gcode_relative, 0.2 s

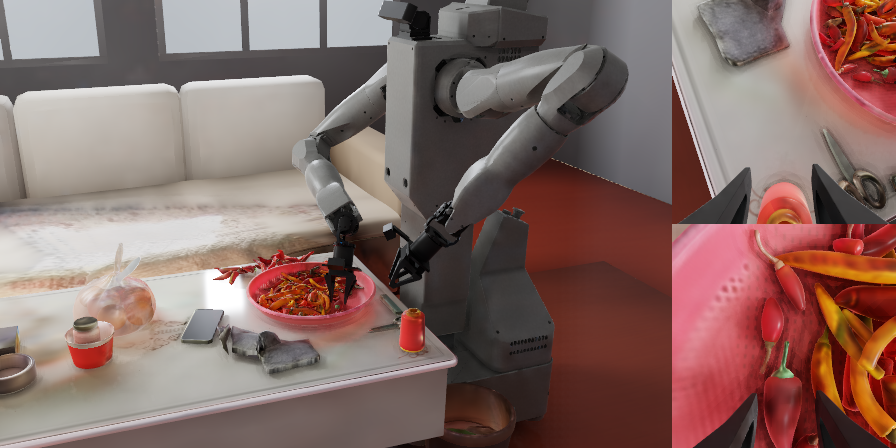R 364 132 32, 27 41 -87, 84 -54 0, 35. L 309 368 183, 57 -28 -77, -42 -91 1, 37. Camera 969 1758 886, -32 -88 -34, -94 34 0

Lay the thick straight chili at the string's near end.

T1 G91 G1 X1.2 Y1.9 Z-5.4 A0.0 B0.0 C0.0 S35.8
T2 G91 G1 X0.0 Y0.0 Z0.0 A0.0 B0.0 C0.0 S38.2
